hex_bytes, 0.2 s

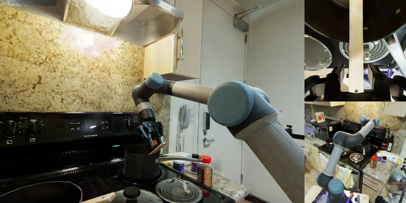R 21 170 682, 34 82 -46, 80 0 59, 36. Camera 400, 0 -2 100, 100 -4 0

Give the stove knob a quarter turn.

7A680077F800800800922
